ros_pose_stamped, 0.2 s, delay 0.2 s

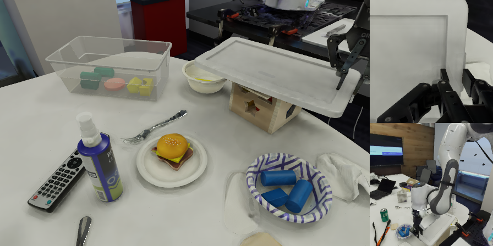R 326 335 156, 0 0 -100, -16 99 0, 25. Camera 844 420 405, -51 -57 -65, -74 67 0
pose: {position: {x: 0.3265, y: 0.3346, z: 0.1562}, orientation: {x: -0.079, y: 0.997, z: 0.002, w: 0.000}}
gripper: {position: 0.0253}

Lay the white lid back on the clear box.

pose: {position: {x: 0.3265, y: 0.3341, z: 0.1587}, orientation: {x: -0.079, y: 0.997, z: -0.001, w: -0.002}}
gripper: {position: 0.0000}
